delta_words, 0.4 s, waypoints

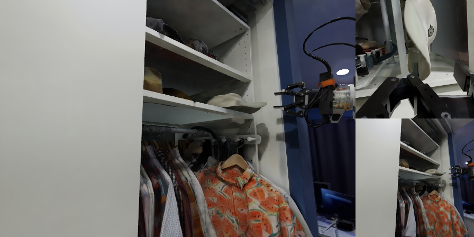R 408 -191 731, -77 -11 62, 15 -99 0, 53. Camera 821, 0 -16 99, 100 0 0

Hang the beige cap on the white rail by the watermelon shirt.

R left 53 up 5 away 49 tipnear 1 cw 3 tipright 1 close 1
